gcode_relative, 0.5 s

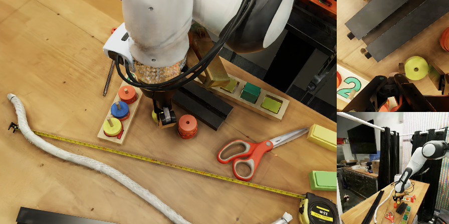R 591 -31 18, 0 0 -100, 45 89 0, 35. Camera 766 185 555, -31 -34 -89, -74 68 0

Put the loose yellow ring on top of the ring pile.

G91 G1 X-12.3 Y0.6 Z35.1 A-0.5 B1.8 C0.0 S0.0
